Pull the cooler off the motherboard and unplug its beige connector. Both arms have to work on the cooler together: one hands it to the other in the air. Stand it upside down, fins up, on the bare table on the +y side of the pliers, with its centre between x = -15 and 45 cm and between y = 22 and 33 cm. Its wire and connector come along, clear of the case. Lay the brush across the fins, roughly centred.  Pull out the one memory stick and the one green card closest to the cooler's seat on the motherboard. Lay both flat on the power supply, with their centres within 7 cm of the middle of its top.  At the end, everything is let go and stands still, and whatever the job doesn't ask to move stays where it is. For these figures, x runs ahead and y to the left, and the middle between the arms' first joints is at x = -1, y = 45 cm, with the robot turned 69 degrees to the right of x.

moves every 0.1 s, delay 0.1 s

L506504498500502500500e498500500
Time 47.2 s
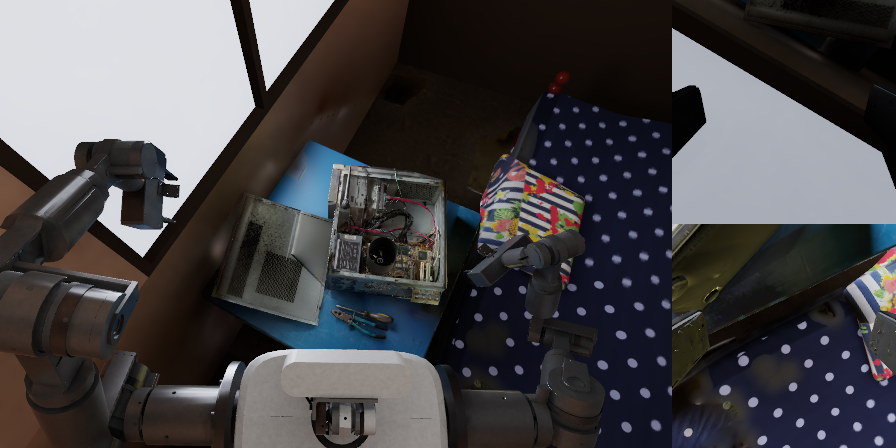C565 R613784349497596527579485560094e644771297 L408713363500596530501530404094e421598272

L521513495499508498500e491500502
L541522489499515496500e482500504
L558525483499520495500e477500504
L570523477500525493500e474501504
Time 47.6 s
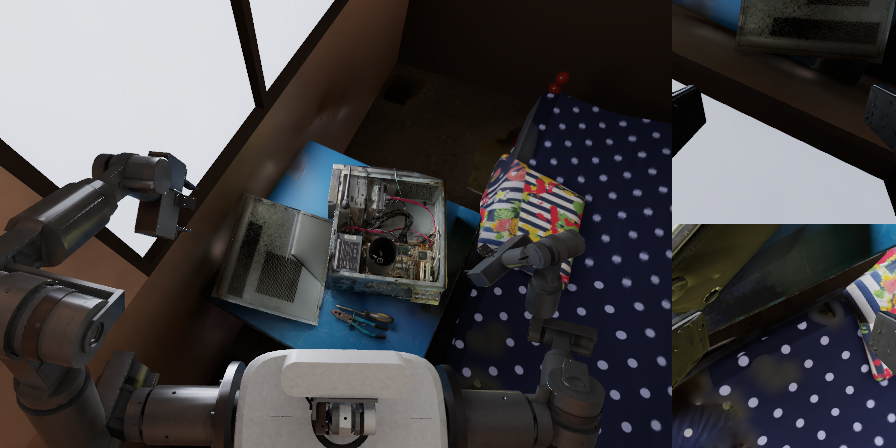C565 R613784349497596528579485560094e644771297 L421720359508596528486529405094e416598273

L572516474502526492500e475501503
L568507473504524493500e477501502
L556501476504520494500e481501501
L534499484502512495500e488501502
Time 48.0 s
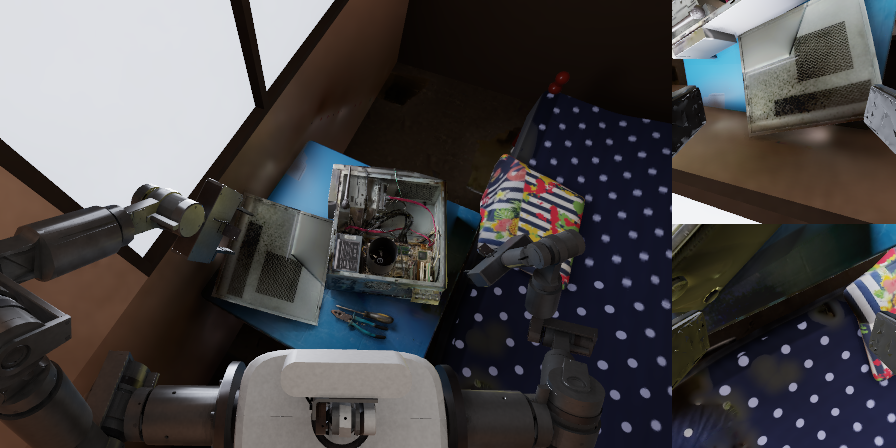C565 R613784349497596528579485560094e644771297 L450726347527593524455534417094e407598274

L513500494501504498500e495501502
L503500500
hold
hold
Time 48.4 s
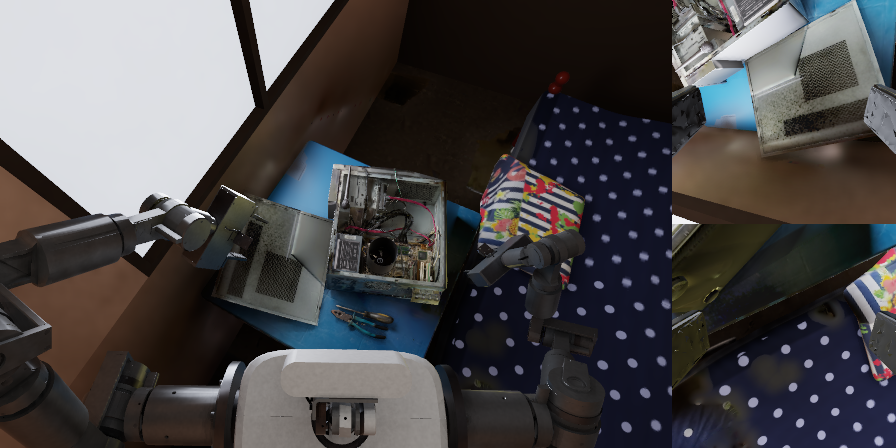C565 R613784349497596528579485560094e644771297 L456726344531592523450537422094e405598274

hold
R496500503500499500500e496500503
R484501513498496501500e484500511
R468502524497492503500e467499521
R453501532496488503500e453497528
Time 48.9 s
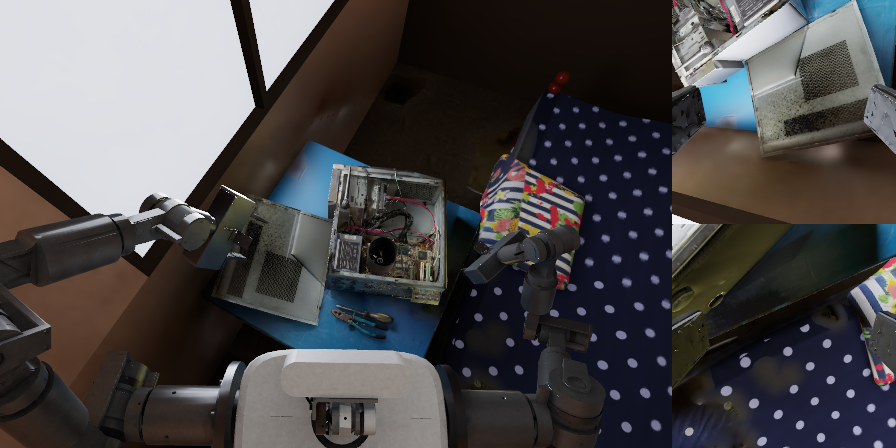C565 R609784353495597525576487563094e638771301 L456726344531592524450537422094e404598274

R439501534494484502500e441492533
R430501533493481501500e433487533
R423499529493478499500e427482531
R421497521494476496500e426477526
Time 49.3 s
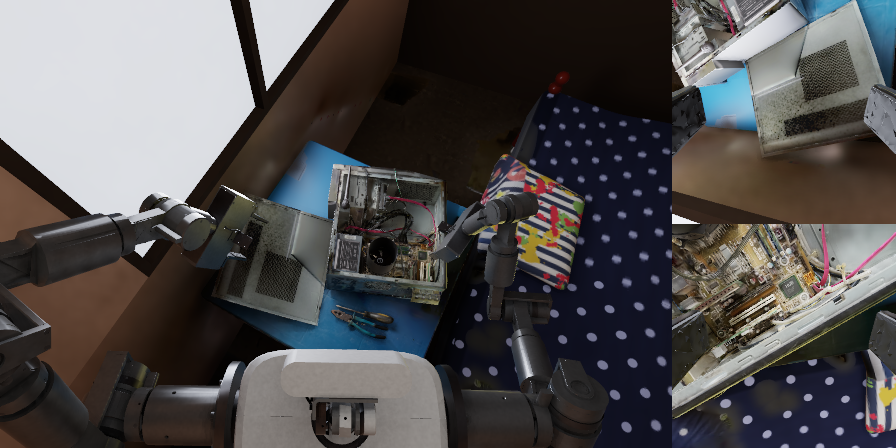C565 R583786367488598513557496582094e614767314 L456726344531592524450537422094e404598274

R423495514495476494500e428474520
R432495506495477493500e435473513
R444494501496479492500e446475508
R458494499498484493500e460480504
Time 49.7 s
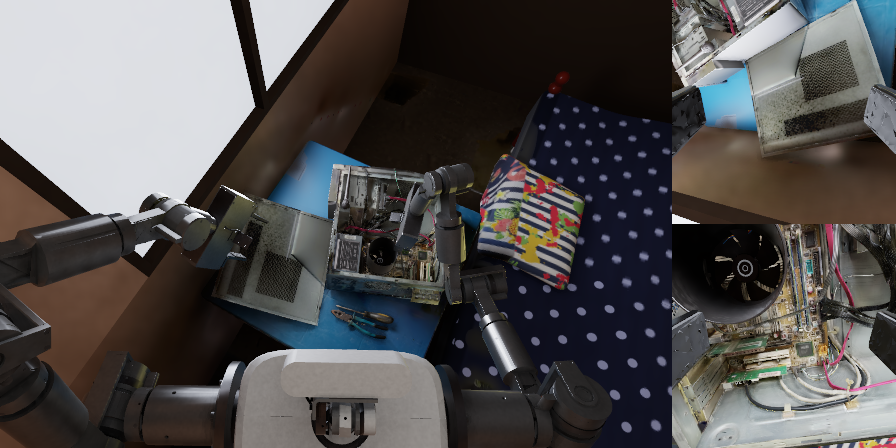C565 R554784372495600502525500597094e587758322 L456726344531592524450537422094e404598274

R475496498499491496500e476488501
R491499499500497499500e491496500
R499500500
hold
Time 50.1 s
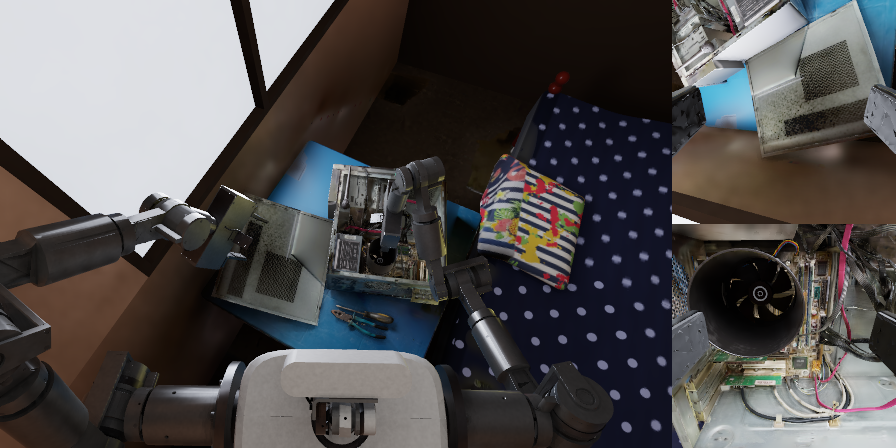C565 R544783372500600500513500599094e577753323 L456726344531592524450537422094e404598274

hold
hold
R500505502500500500487
R500511504500500500487
R500510503500500500495
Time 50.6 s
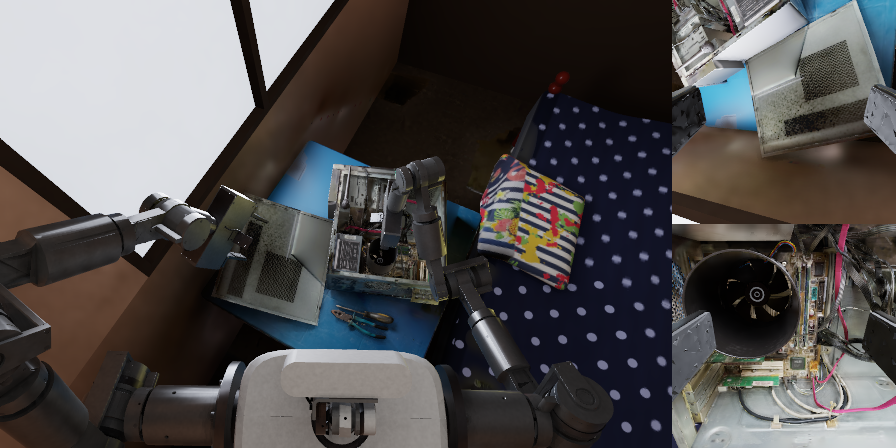C565 R544784373499600501513499599084e577753323 L456726344531592524450537422094e404598274

R500510503500499500486
R501512504500499500486
R501510503499500500495
R501510503500500500486
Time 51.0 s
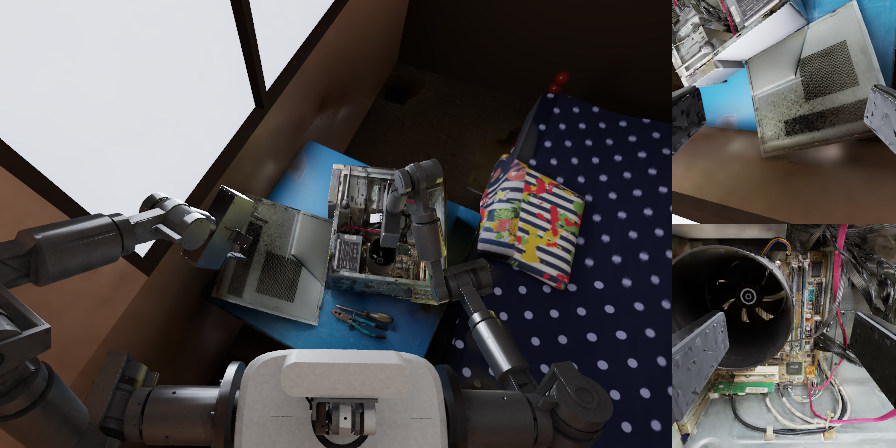C565 R545789374500600501513499599070e578755322 L456726344531592524450537422094e404598274

R500512504500500500486
R500509502500500500495
R501509501500500500490
R500513500500500500490
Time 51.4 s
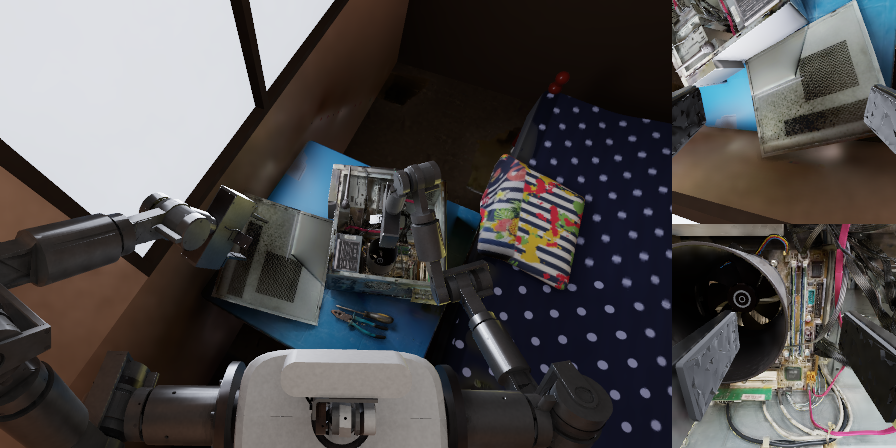C565 R545793375500600500513500599055e578756321 L456726344531592524450537422094e404598274

R500513500500500500488
R500513499500500500490
R500513500500500500488
R500514500500500500491e506505498
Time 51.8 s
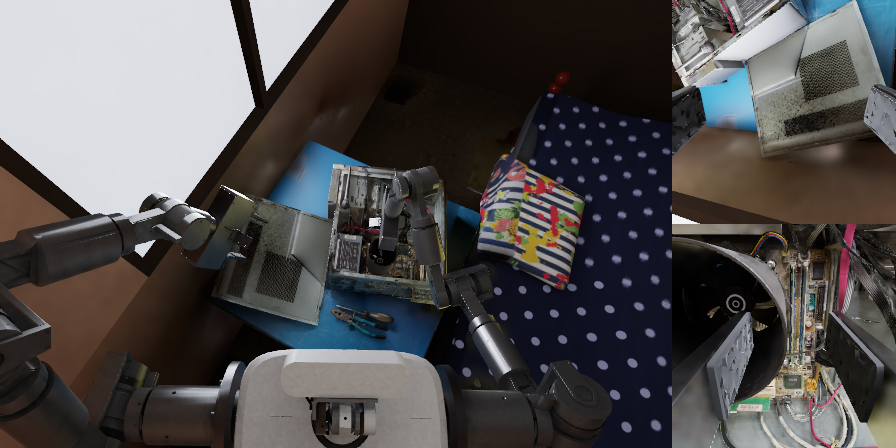C565 R545798376499600501513499599038e579759319 L456726344531592524450537422094e404598274

R500514500500500500488
R501514500500500500490
R500508499500500500472
R500502499500500500475
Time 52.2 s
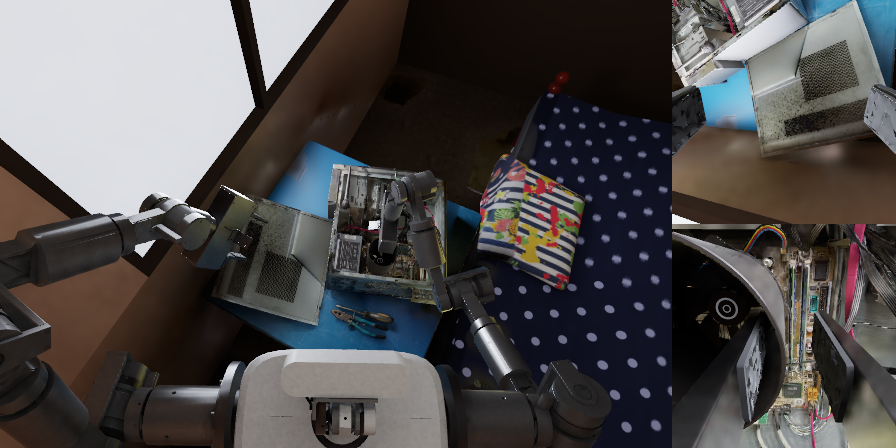C565 R545804375500600500512500599016e580761318 L456726344531592524450537422094e404598274

R500500500500500500493
R501501501
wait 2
R500497501
R500494501
R500493501
R500492501
R500489500
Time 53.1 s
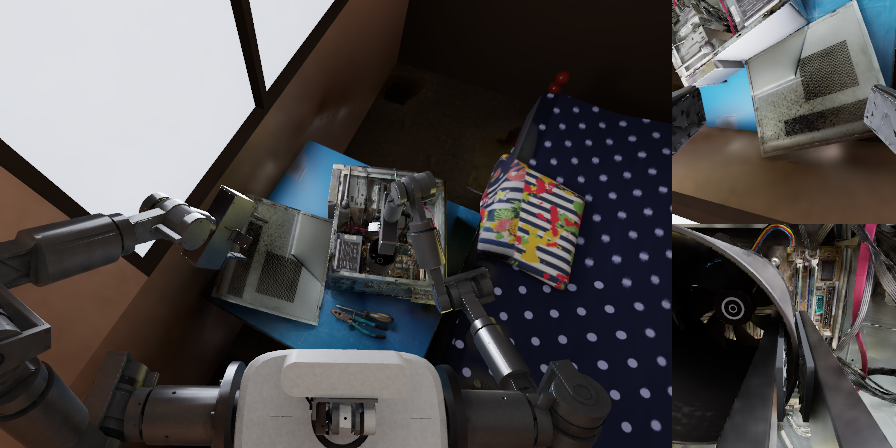C565 R545803374500600500511500599004e580761317 L456726344531592524450537422094e404598274

R500485500
R500491500
R500491501
R500488500
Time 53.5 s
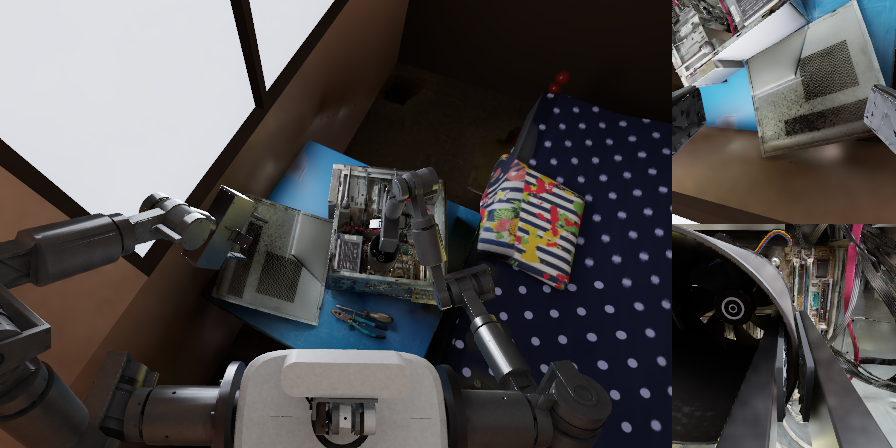C565 R545799375500600500512500599004e580759319 L456726344531592524450537422094e404598274

R500491500
R500491501
R500487501
R499491500
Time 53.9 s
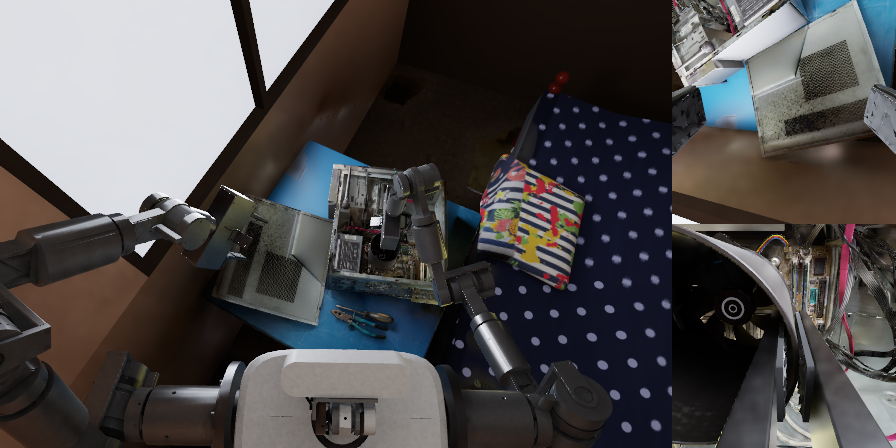C565 R546794375500600500512500599004e580757321 L456726344531592524450537422094e404598274

R499491500
R500487500
R500491500
R503493502499500503496
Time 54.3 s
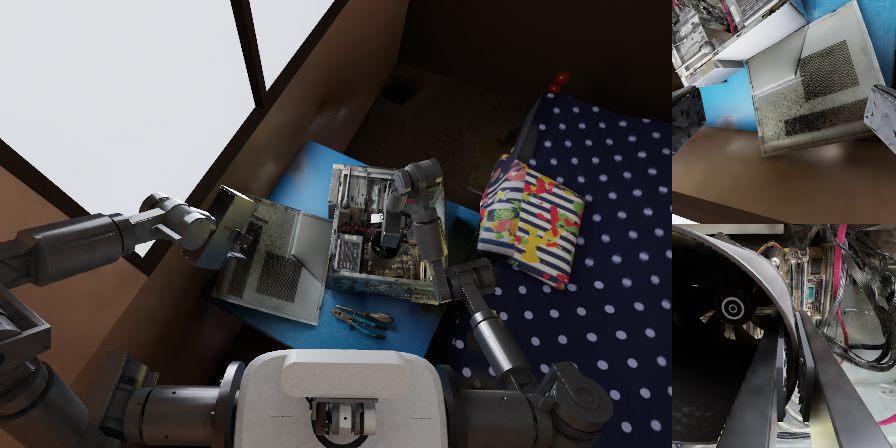C565 R546790375500600500513500599004e580755323 L456726344531592524450537422094e404598274

R506492504497499505496
R507491505497499505496
R507491505498500506496
R508491505498500506496
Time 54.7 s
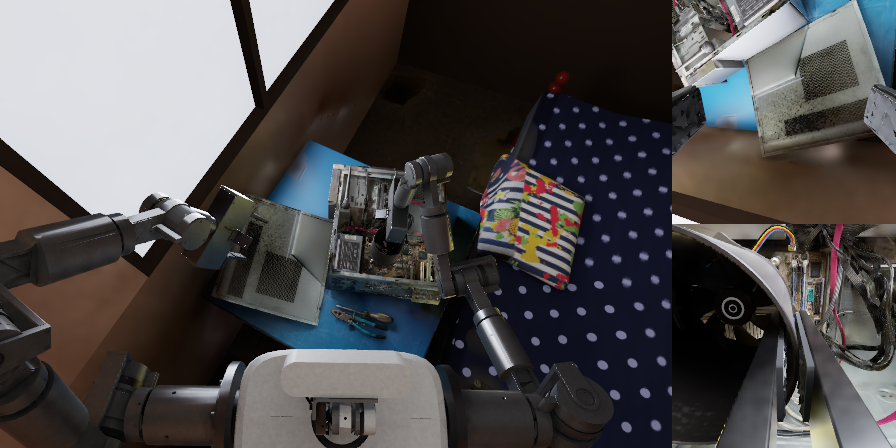C565 R547787376493600497512504599004e582753325 L456726344531592524450537422094e404598274

R508491505498500506496
R508490505498499506496
R508490505497499506496
R507491505497500506496
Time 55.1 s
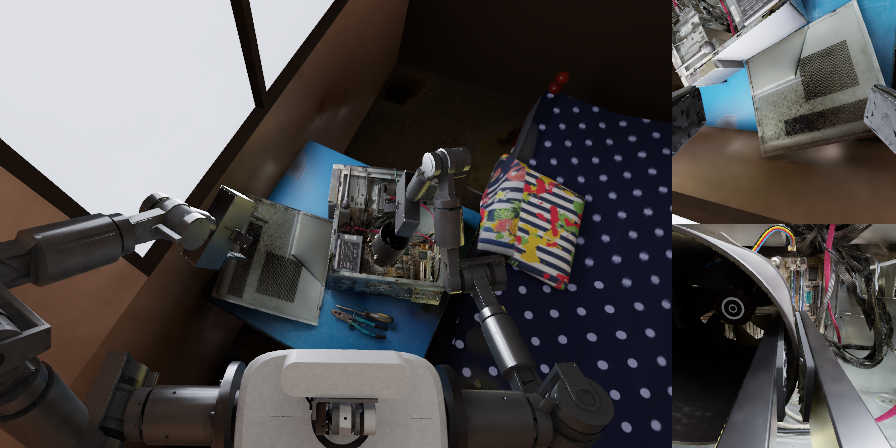C565 R551783378484599494510508599004e586751327 L456726344531592524450537422094e404598274

R507490505498500506496
R508490505498499506496
R508491505497499506496
R508491505497500506496
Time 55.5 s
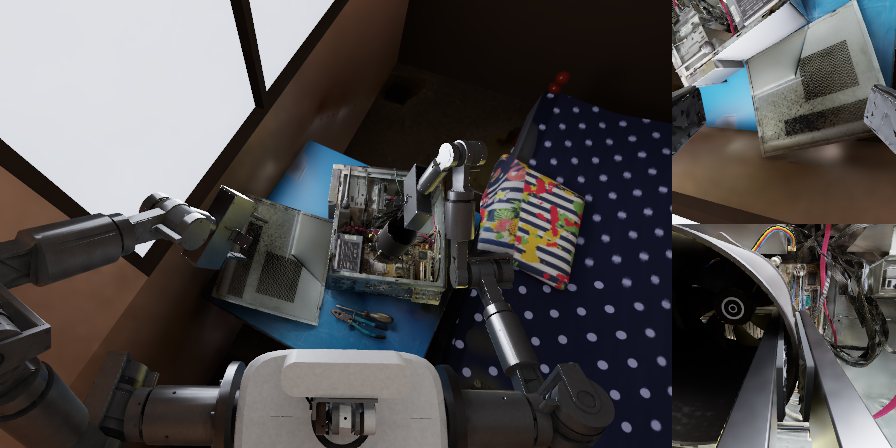C565 R554779381476596490508512599004e590748329 L456726344531592524450537422094e404598274

R507490505498500506496
R508490505498500506496
R508491505498500506496
R507491505498499506496
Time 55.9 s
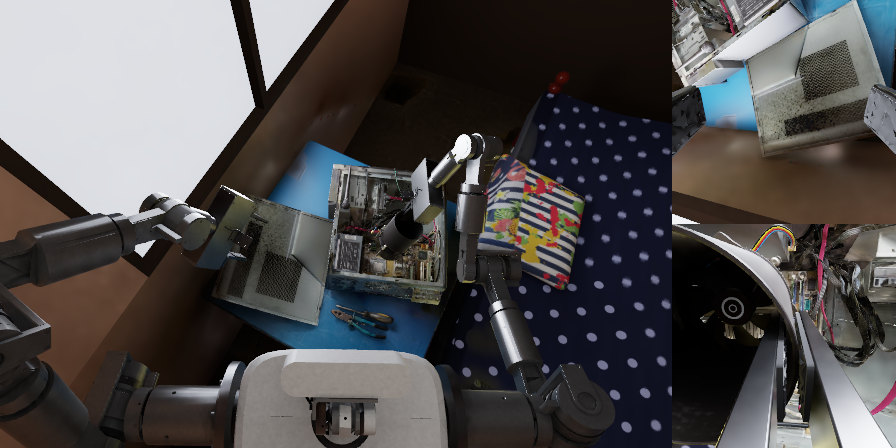C565 R557775383467593487506516598004e594745332 L456726344531592524450537422094e404598274

R507491504497499506496
R504494503498500503496
R501498501
hold
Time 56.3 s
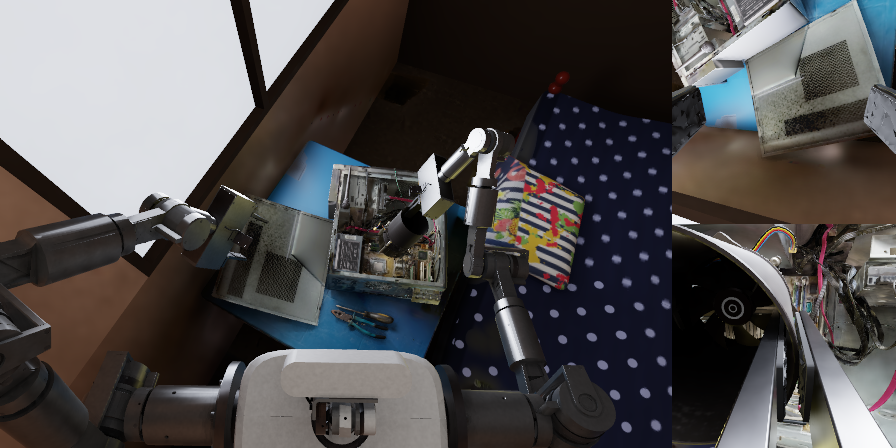C565 R560773384462591483504520598004e597742334 L456726344531592524450537422094e404598274

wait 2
R498499499500500502496e500501499
R491496494498499506496e500502499
R483491488495497512496e500503498
R477485484494496518496e500504497
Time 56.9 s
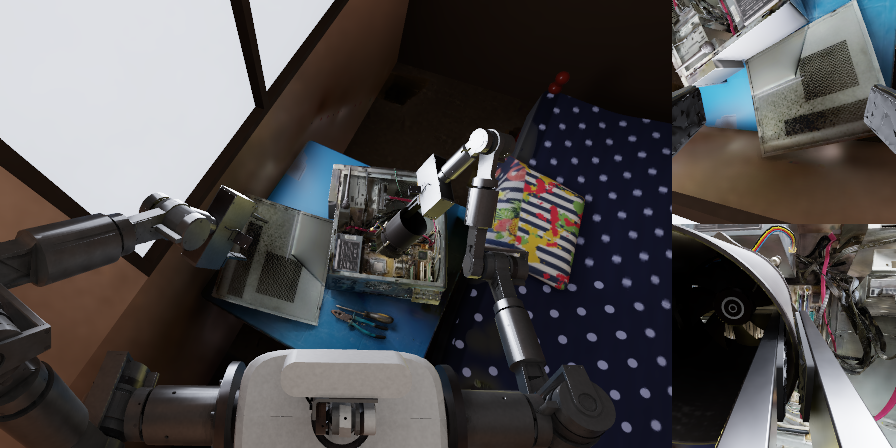C565 R557771382456588481502522598004e597743333 L456726344531592524450537422094e404598274

R474478480493495523496e500506496
R474470478492495526496e501506496
R477462478491495529496e501507495
R483454478491494532496e501507495
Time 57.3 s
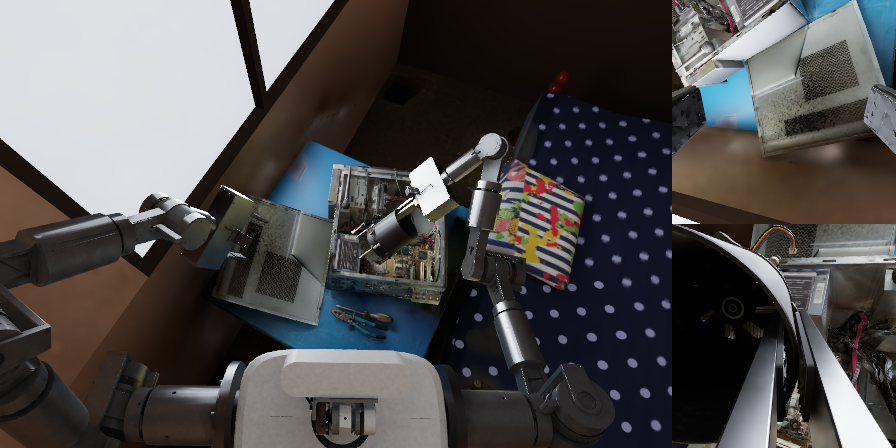C565 R546759374430564469485529595004e598745332 L456726344531592524450537422094e404598274

R492449480492494534496e501508494
R503446483493495535496e501509494
R513446485494496535496e501509493
R522448488495497535496e501509493
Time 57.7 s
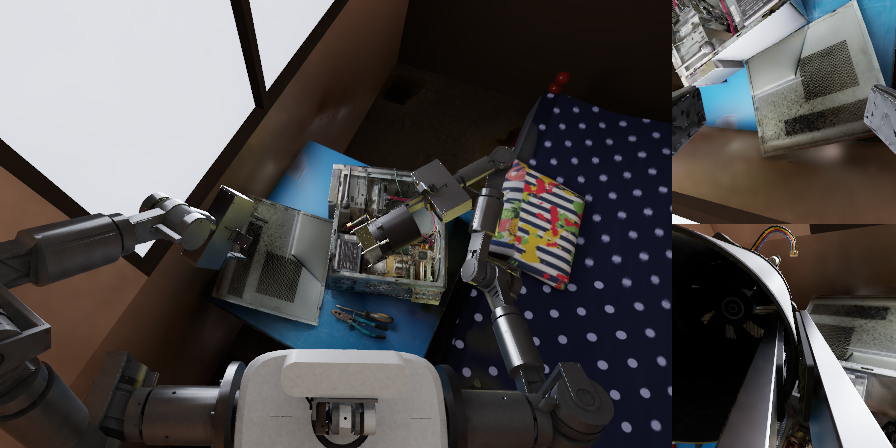C565 R544736366411518458463525589004e598748330 L456726344531592524450537422094e404598274

R529454491495498532496e501508494
R532463493496498528496e501507495
R533471494498499525496e502506495
R530478496499500521496e501506496
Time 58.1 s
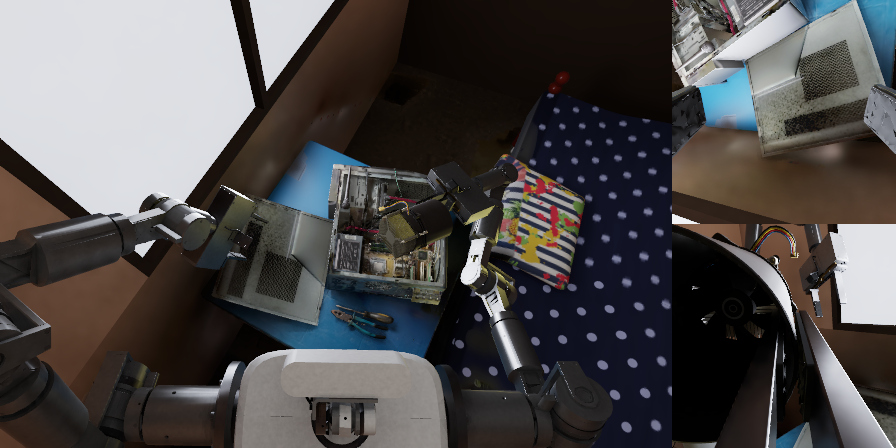C565 R556718362415474455451510587004e599751327 L456726344531592524450537422094e404598274

R524485497499500515496e501504497
R514492498499500508496e501503498
R505498500500500503496e500501499
hold
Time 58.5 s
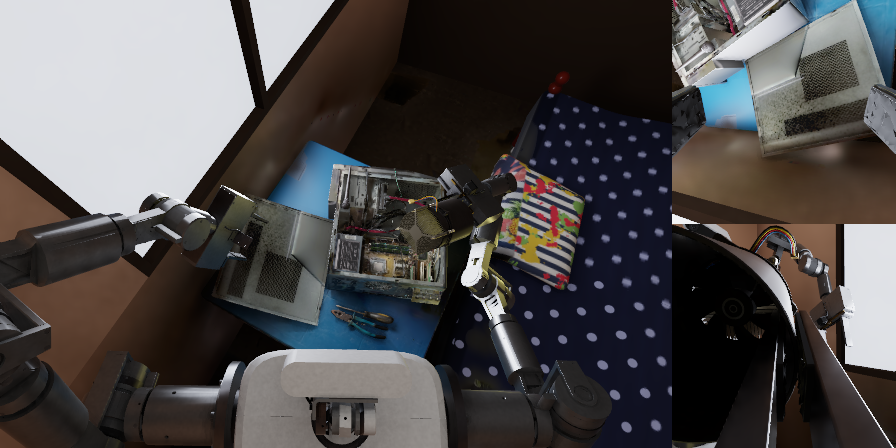C565 R565713360421458455450501587004e599753326 L456726344531592524450537422094e404598274

hold
hold
hold
L511500501501503498500e498502506
L540500503504511493500e498506519
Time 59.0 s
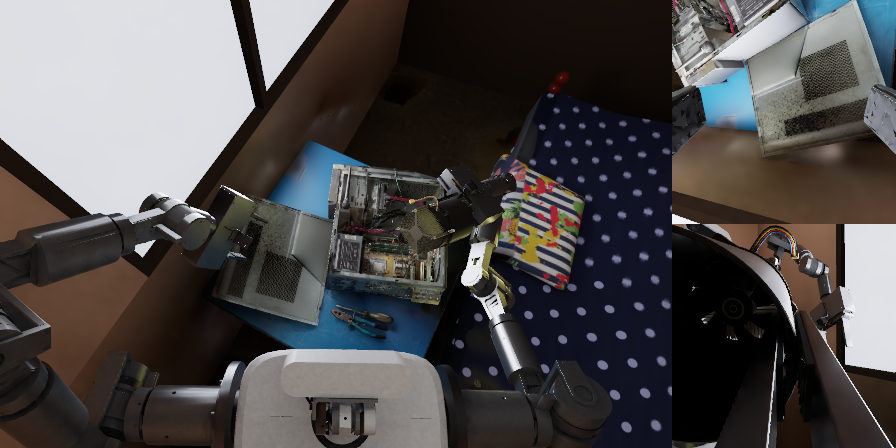C565 R565713360421458455450501587004e599752326 L456726344531592524450537422094e404598274

L577498503507520487500e499512534
L605490500510525482500e500518547
L619478494514526477500e500524553
L617465489515524474500e500528553
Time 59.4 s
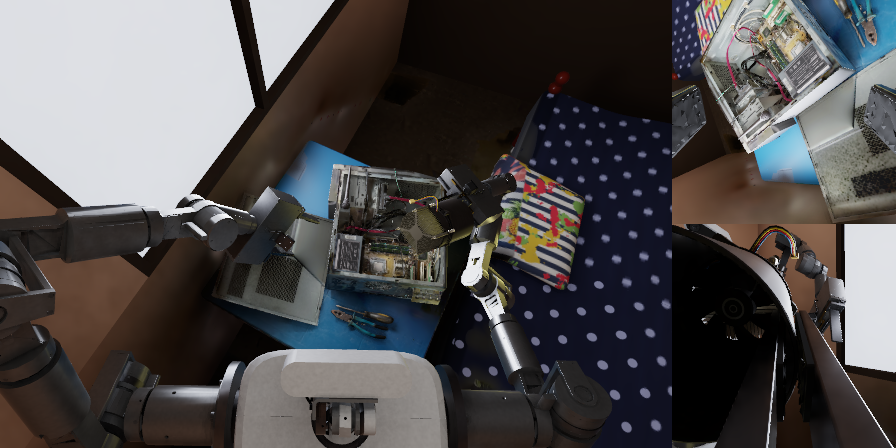C565 R565713360421458455450501587004e599752326 L493722344558579521440559446094e404604289

L606453488515519473500e501530550
L586448490513512475500e502529542
L560454493511508481500e502523531
L532473498505503489500e500515519
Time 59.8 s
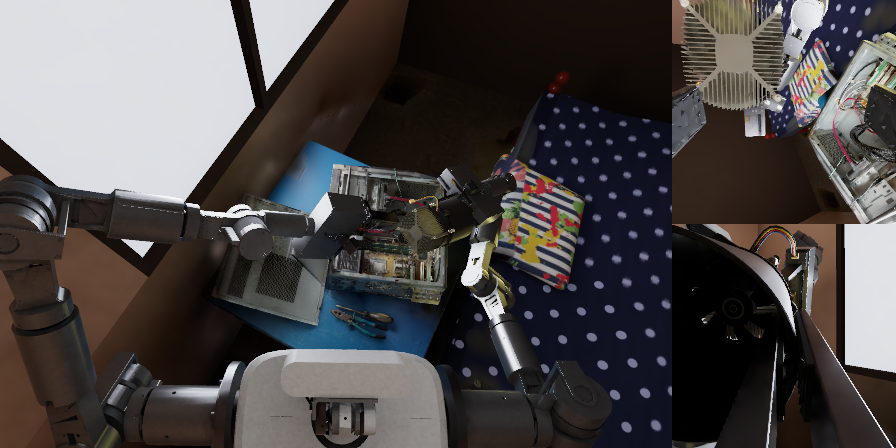C565 R565713360421458455450501587004e599752326 L534702339587547516457587477094e405615308

L511489499501500496500e500506507
L502498499
hold
hold
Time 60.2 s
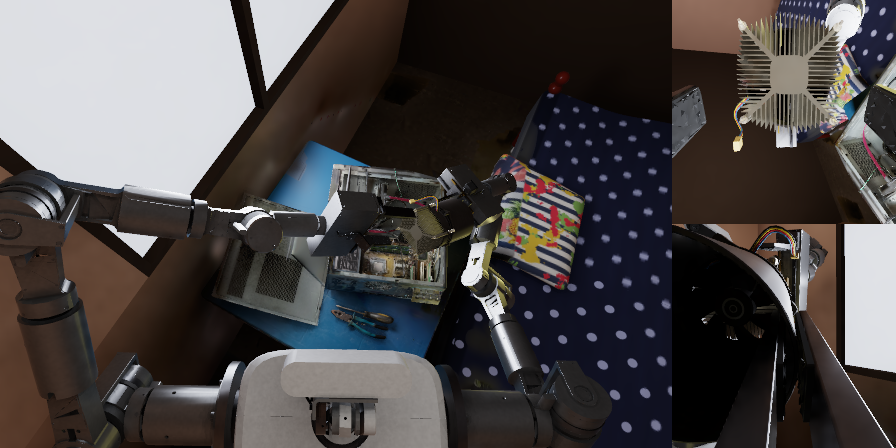C565 R565713360421458455450501587004e599752326 L540697339590541516463591480094e405619312

hold
L505503502
L509507503501501500500
L510508504
L511508504501501501500
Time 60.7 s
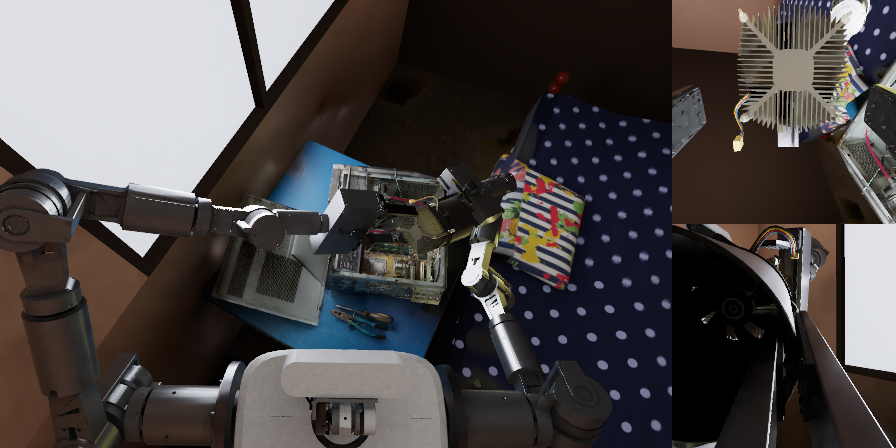C565 R565713360421458455450501587004e599753326 L542698341590540517464591480094e406620314

L511506503
Re505505497 L510505501
Re506506497 L510506501
L511506502
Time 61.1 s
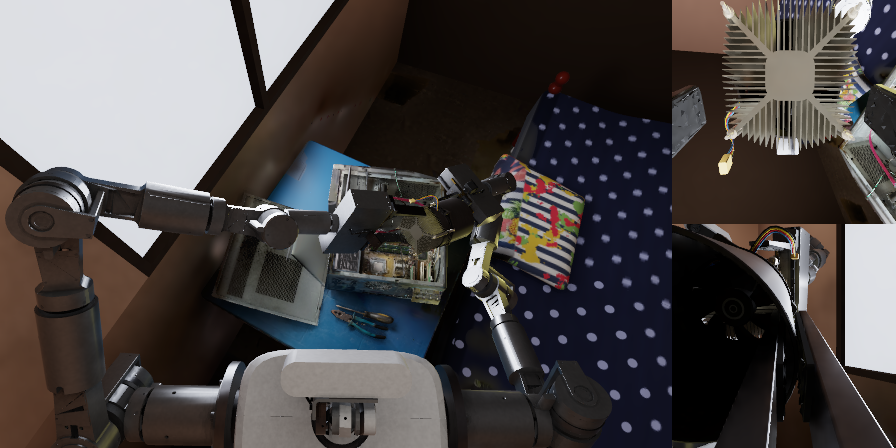C565 R565712360421458455450500587004e600753326 L546700341590540516463591481094e411622316

L511505502
L510505502
L510506502
L510506501
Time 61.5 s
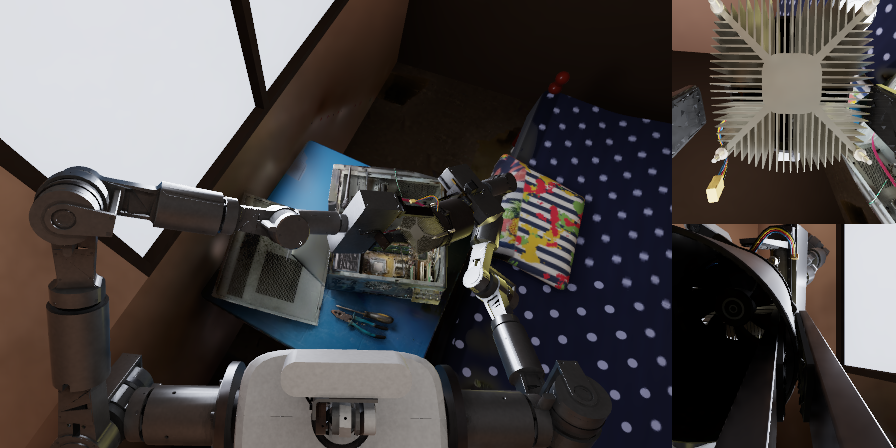C565 R565713360421458455450500587004e601753326 L550702342590540516463591481094e415623317

L506503501500500500460
Re504504498 L502501500500500500460
Re504504498 L500500500500500500460
L500500500500500500460
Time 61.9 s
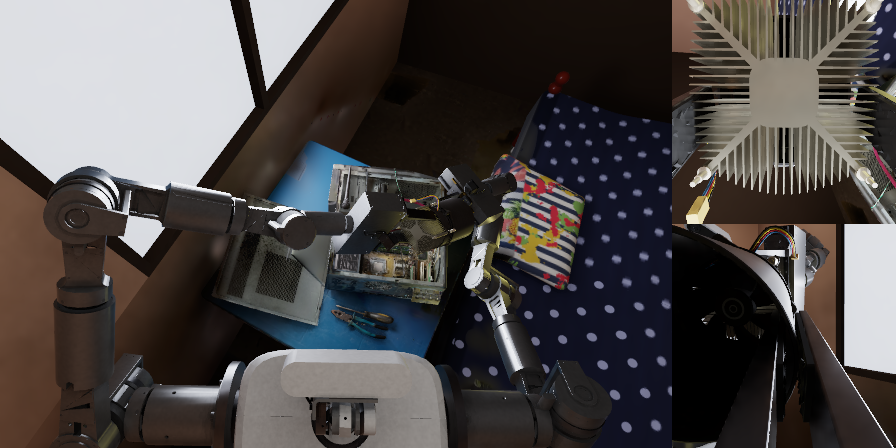C565 R565712361421458455450500587004e602754325 L553704342590541516462591481080e418624318

L500500500500500500460
R500500499500500500514
R500500500500500500510
R500500500
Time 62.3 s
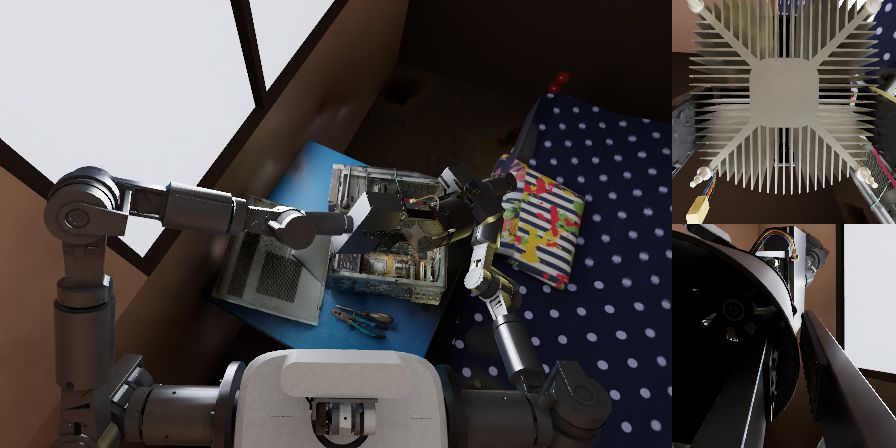C565 R565712361421458455450501587013e602754325 L553704342590541516462591481080e418624318

hold
hold
hold
hold
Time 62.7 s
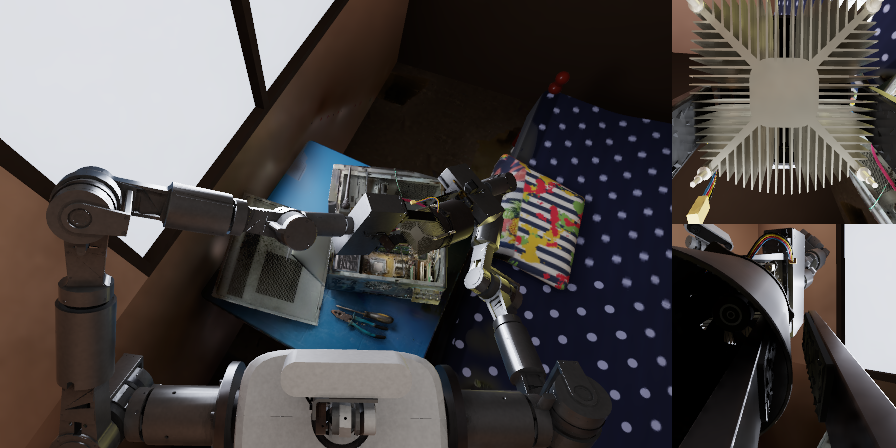C565 R565712361421458455450500587014e602754325 L553705342590541515462591481080e419624318

L495497498
L491495495
L494496497
L495496497
L493496495
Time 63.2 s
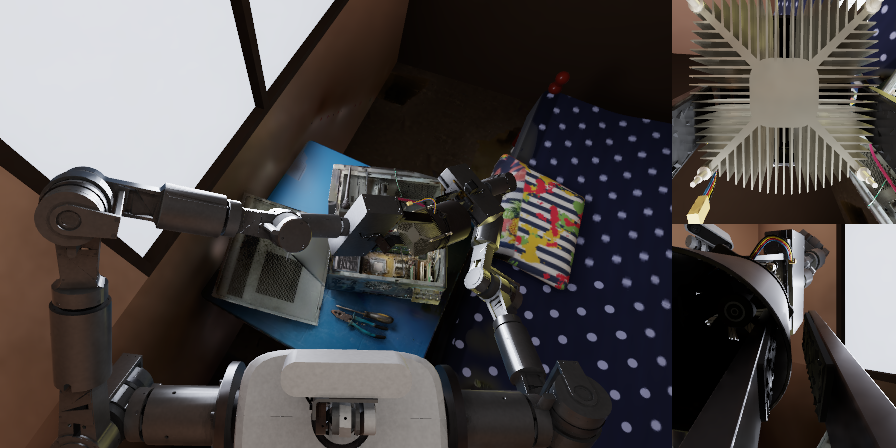C565 R565712360422458455450500587014e602754325 L551704341590541515462590482080e416623317

L493496496
Re506504498 L494496497
Re506504498 L494495496
L495495497
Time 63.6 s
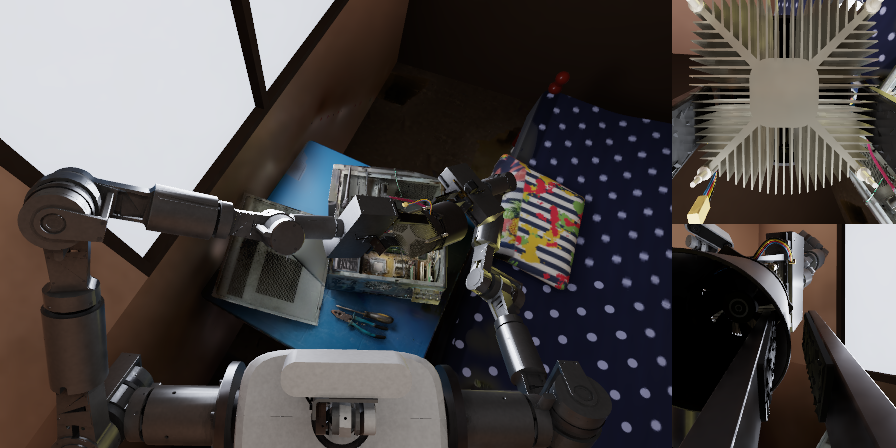C565 R565712360421458455450500587014e603754325 L548702339590541515462590482080e414621315

L496496498
L496497497
L496497497
L496497498
